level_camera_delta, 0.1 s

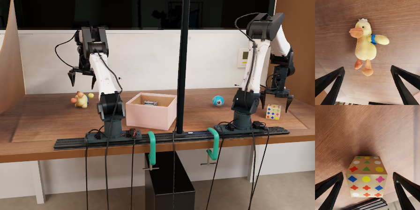R 543 377 1140, 0 100 0, 88 0 -48, 93. L -377 307 1281, -17 99 -2, 98 17 5, 92. Camera 422, 0 30 95, 100 0 0

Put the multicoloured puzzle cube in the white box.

R496508498500498500500 L500500500500500500501
